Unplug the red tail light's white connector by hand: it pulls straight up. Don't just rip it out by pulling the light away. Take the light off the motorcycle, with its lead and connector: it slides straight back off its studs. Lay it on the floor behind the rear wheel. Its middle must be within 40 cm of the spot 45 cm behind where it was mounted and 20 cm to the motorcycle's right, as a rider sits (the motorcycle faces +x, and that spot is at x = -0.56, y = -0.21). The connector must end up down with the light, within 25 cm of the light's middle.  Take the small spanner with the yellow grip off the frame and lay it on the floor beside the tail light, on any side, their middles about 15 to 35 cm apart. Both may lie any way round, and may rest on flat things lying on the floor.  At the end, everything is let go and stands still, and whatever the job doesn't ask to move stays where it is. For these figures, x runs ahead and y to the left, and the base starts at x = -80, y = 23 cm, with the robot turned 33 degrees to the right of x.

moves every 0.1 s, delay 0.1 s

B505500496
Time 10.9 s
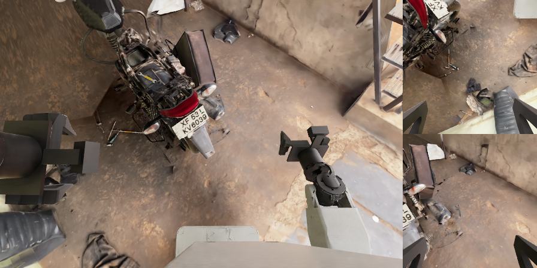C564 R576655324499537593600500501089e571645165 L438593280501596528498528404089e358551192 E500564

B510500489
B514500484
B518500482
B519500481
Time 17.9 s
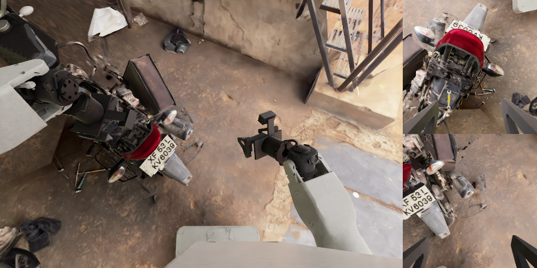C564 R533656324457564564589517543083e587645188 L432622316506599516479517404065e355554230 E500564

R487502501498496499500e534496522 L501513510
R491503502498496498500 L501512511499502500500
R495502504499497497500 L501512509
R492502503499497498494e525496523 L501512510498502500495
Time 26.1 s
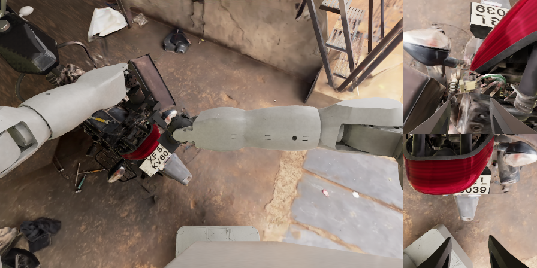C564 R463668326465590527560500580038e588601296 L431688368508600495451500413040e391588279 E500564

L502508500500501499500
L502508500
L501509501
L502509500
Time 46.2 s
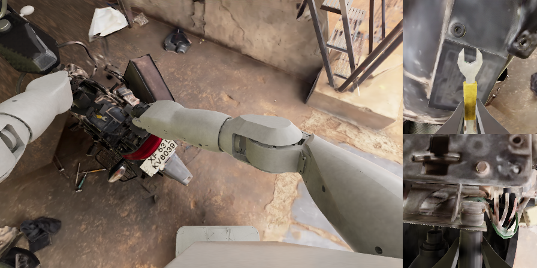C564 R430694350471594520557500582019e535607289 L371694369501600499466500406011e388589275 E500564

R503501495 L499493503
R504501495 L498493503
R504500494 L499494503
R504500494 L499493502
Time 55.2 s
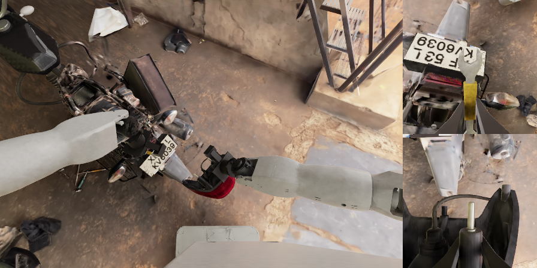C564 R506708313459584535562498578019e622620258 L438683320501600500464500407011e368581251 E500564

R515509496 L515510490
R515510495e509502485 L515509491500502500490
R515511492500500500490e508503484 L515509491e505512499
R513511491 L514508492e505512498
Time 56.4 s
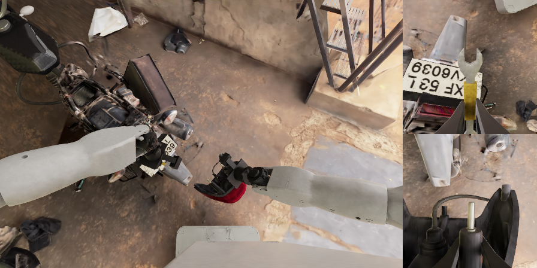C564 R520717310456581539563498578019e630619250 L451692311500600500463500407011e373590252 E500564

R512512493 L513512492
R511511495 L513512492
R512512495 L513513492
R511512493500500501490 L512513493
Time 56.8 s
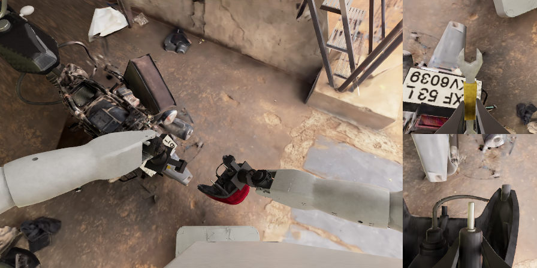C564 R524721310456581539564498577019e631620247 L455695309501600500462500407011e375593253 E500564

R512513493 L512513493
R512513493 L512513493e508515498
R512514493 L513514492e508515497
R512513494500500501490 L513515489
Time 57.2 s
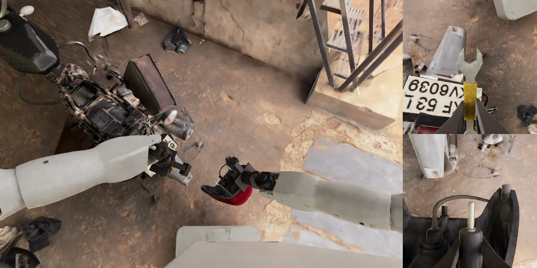C564 R527725309455580540564498576019e632619246 L458699307500600501462501408011e377596253 E500564

R508509494 L509511491
R508509494 L510510494
R509511494 L510511494
R511513495e501504491 L512513493
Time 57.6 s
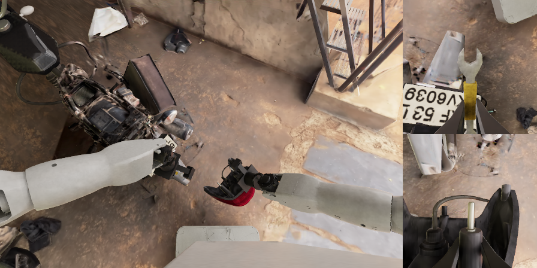C564 R531728309455580540565498576019e632620245 L461702305500600500462500407011e379599253 E500564

R511514494501500500490e500504490 L513514491
R510515493 L513514492
R510515491 L512514493
R509514492 L512513493
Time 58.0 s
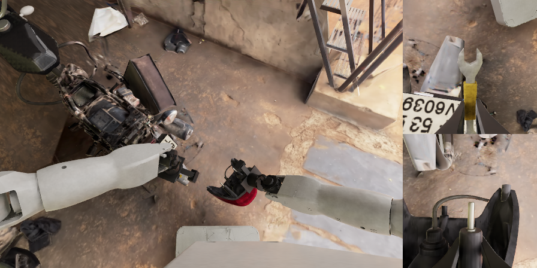C564 R535732309455579542565497576019e632621243 L465707303500600500462500407011e382602254 E500564

R508512495 L512513492
R505509496 L509511493e507512496
R505511494 L510511494e508513495
R506513493500499501490 L511513491
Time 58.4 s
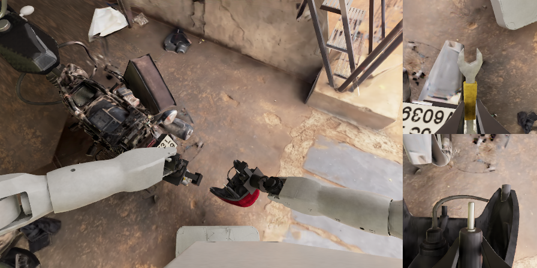C564 R538736309455579542565497576019e632621242 L468711302500600500462501408011e385606254 E500564

R507515494 L512514491
R509515494 L513513492
R508515493 L513513493
R507514494500500501490 L513513492
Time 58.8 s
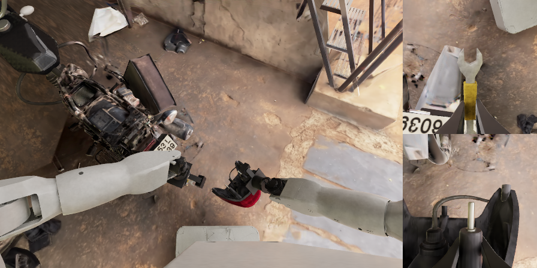C564 R541741308455578542565497576019e631622242 L472714300500600500462500407011e388609253 E500564

R507514495 L513514491
R507514494 L513513492
R506511494 L510510494
R505511494e497505493 L509510494
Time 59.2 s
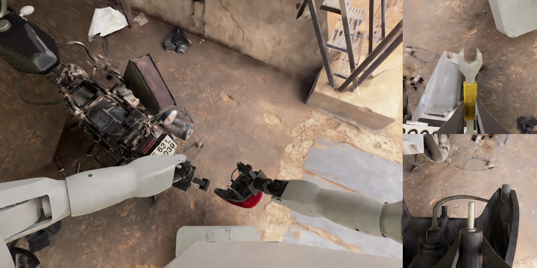C564 R544745308454578543566497575019e629624241 L475719298500600500462500407011e391613253 E500564

R506513494e496506492 L510512494
R508515494 L511514492e511514494
R508516492 L512515491e511514494
R508515494 L513516488
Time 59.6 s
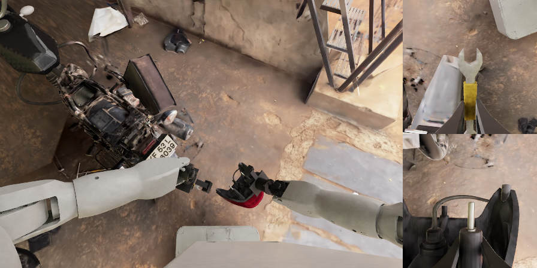C564 R547749308454578543566497575019e628625240 L478723297500600501462501407011e394616253 E500564

R508514495500500501490 L512514491
R508514495 L513513493
R508515494 L512514493
R508516494 L511515493
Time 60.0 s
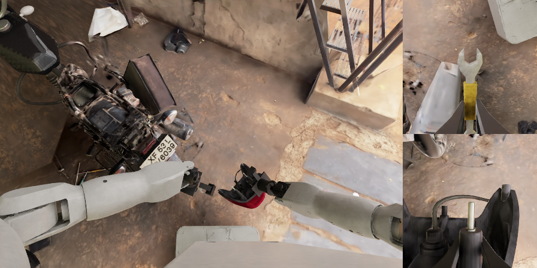C564 R550755309454577543566498575019e625627239 L482728295500600500462500407011e398619252 E500564

R507515494 L510515492
R506515494 L511515492
R507515494501500500490 L511515492
R507516494 L511515492
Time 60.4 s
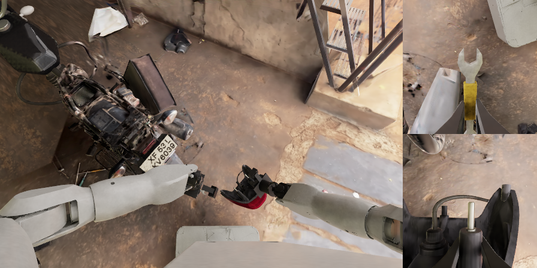C564 R553759309454577544567497575019e623629239 L484732293500600500462500407011e401622251 E500564

R507516493 L510515492
R507516492 L511515492
R506514493 L510514493e512512493
R506515494 L510515493e512512492
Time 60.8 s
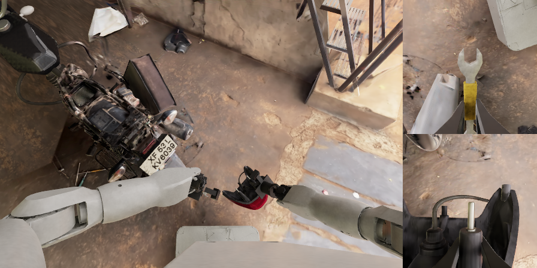C564 R556764308454577545567497574019e619631239 L486737292500600500462500407011e404625250 E500564

R506515494 L509516491
R505516494500499501490 L509516493
R505516493 L509516494
R505517494 L509516494
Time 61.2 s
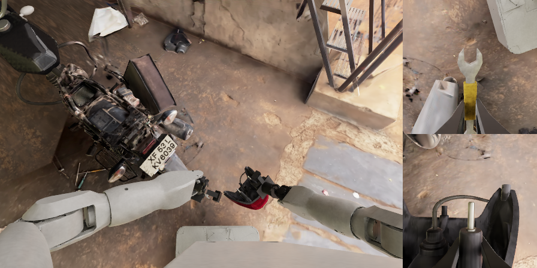C564 R558769309453576545566497575019e615634239 L488743291500600500462500407011e408628248 E500564

R505517493 L509516493
R504516494 L509516493
R503514494 L509514494
R503514496e482509495 L508514494
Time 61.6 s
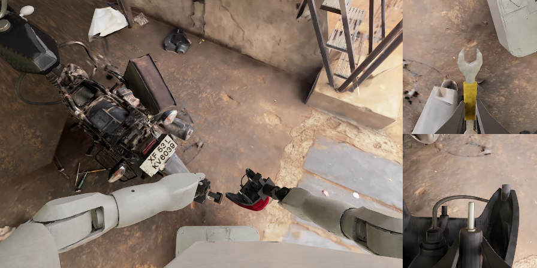C564 R560775308453576545566497575019e608637239 L490749290500600500462500407011e412631248 E500564

R504515496 L508515495
R503517494 L507516494
R503517492 L507516494
R501516493 L507516494
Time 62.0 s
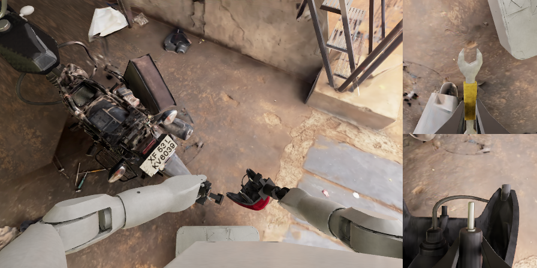C564 R562780309453576545566497575019e599640239 L491754289500600501462501407011e416633247 E500564

R501516495 L507517494
R501516496500501501490 L508517494
R500515496 L508515494
R501516496 L506517496
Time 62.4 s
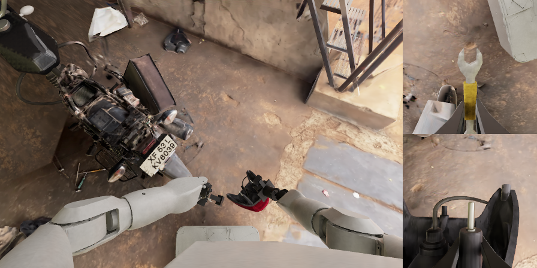C564 R562785308451575545566498575019e586644240 L492760289500600501462500408011e420636246 E500564

R506520495 L505518496
R502519497 L504520496
R505519497 L504521496
R506519497 L504521496
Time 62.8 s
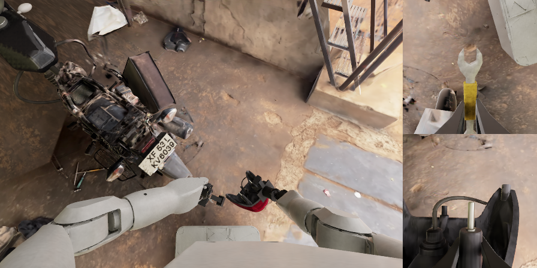C564 R568786303453576546568498574019e587645236 L498760285500600500461500408011e426636243 E500564

R506519497 L504520497
R504520498 L504520498
R503520497 L503520498
R501515497 L503515498
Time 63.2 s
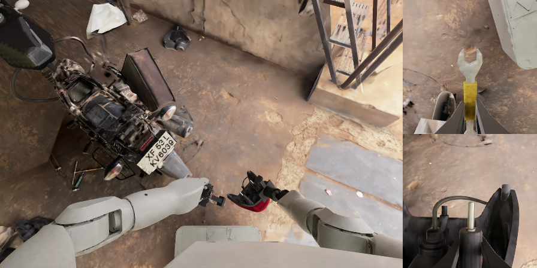C564 R570789308453576545567497575019e589647240 L499763288500600500462500407011e427639246 E500564

R501514498 L502515498
R500515499 L502515499
R496517500 L501518500
R497518500e505519499 L501519500
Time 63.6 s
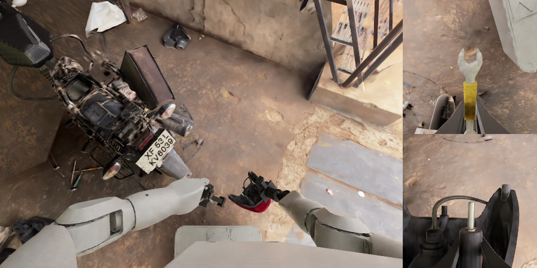C564 R568786306453576545567497574019e583645239 L496761287500600500461500408011e423637246 E500564

R499519500e506519498 L501520499
R501519499 L501520499
R506521498 L500520500
R506521497 L501519499
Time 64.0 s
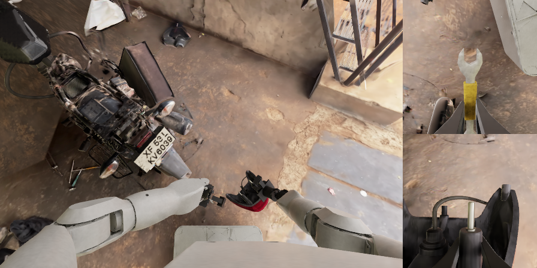C564 R560788306452575545567498575019e579647239 L491764286500600500462500408011e419639245 E500564

R505516498 L500515500
R503515498 L500515500
R498515500 L500516500
R492516503 L501518500
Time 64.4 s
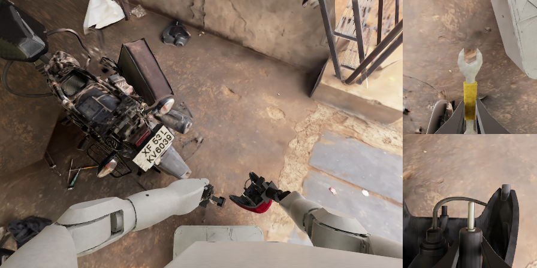C564 R570787304454577545567497574019e582645238 L497762285500600500462500408011e425637244 E500564

R494517503 L501519500
R497517503 L500519500
R499517502 L501519500
R499517502 L500520500
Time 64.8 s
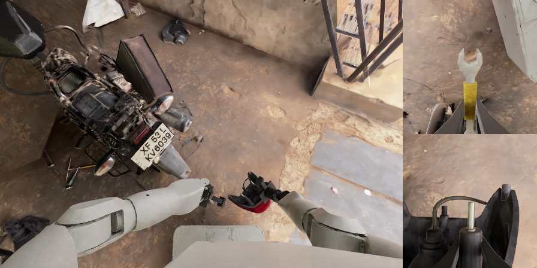C564 R567787310453576545567497574019e580646244 L495763292500600500461500408011e423638251 E500564

R499518501 L500520500
R499515500 L501515499
R499515500 L501515499
R500515500e506515499 L500516500
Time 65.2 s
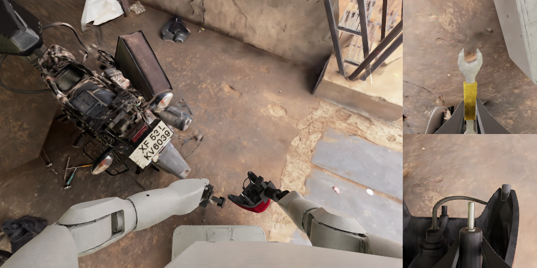C564 R568786313453576545566497575019e582645247 L497762294500600500462500407011e426637252 E500564

R500517500e506517499 L500518500
R501519500 L501519500
R505521498 L501519500
R505521497 L500519500
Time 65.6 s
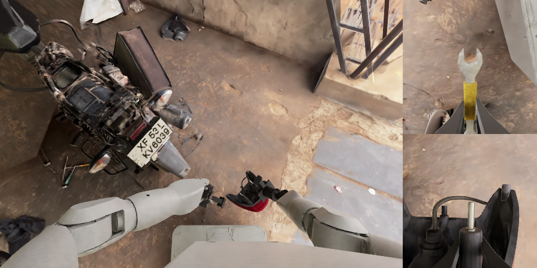C564 R564786307452575545567498574019e580645240 L495763287500600500461500408011e423637245 E500564

R505520497 L500519500
R503520497 L500519500
R502515498 L500515500
R501515499 L500515499
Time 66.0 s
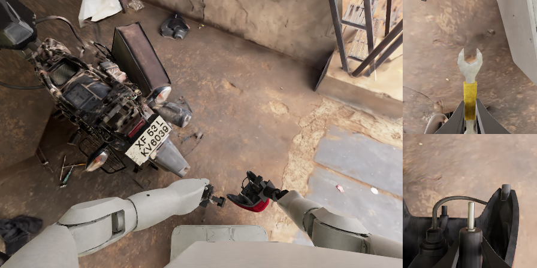C564 R569786307452576545566498575019e585645240 L498763287500600500463500407011e428637244 E500564

R499515500e507516498 L500516499
R495517501e510518498 L500519500
R496518500 L499520500
R501520499 L500520500
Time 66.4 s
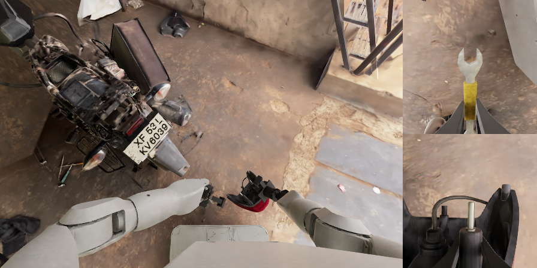C563 R565787312452575545566498575019e582646245 L495764292500600500462500408011e424639250 E500564

R501519499 L500519500
R500519499 L501519500
R500519499 L500519500
R500514500 L500515499
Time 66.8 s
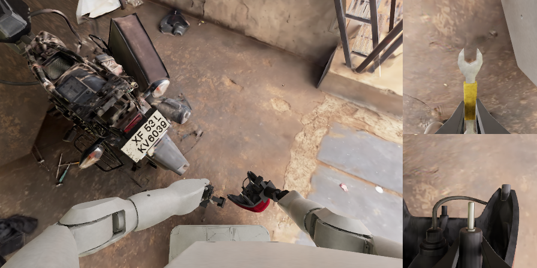C564 R565785304453576545567498575019e581643238 L494761285500600500462500408011e424635243 E500564

R500514501 L500515500
R497515502 L500516500
R494515504 L500519500
R495516504 L501519500
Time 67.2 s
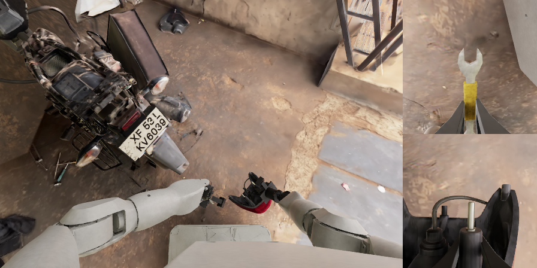C564 R571787307453577544567497575019e584646242 L499764289500600500462500407011e429638247 E500564

R497516503 L501519500
R498517503 L500519499
R498518502 L500519500
R498519501 L500520499
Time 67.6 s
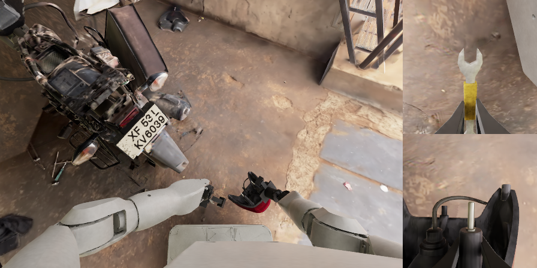C564 R568785308453576545567497574019e581643242 L496762289500600500461500408011e426636247 E500564

R499514500 L500516500
R499514500 L500515500
R500515500 L500516500
R501518501 L500518500
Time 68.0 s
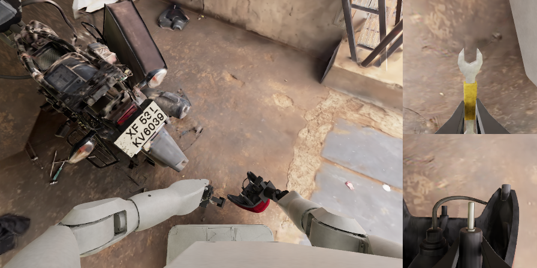C563 R568784312452576545566498575019e582643246 L497762293500600500462500408011e428636251 E500564

R502519500 L500519500
R502519500e506519498 L500519500
R502519500e507518498 L500519500
R502519499 L500519500
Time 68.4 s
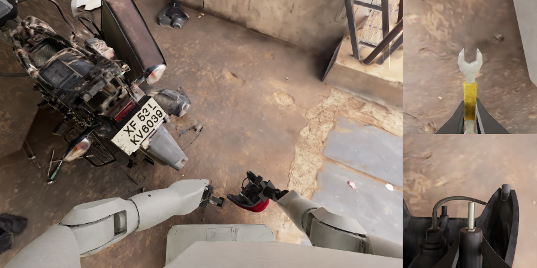C564 R568782307451575545566498575019e583641241 L498761286500600500463500407011e429634244 E500564

R505521496 L500520500
R505517496 L501515500
R503514496 L501515499
R502511497 L500516500
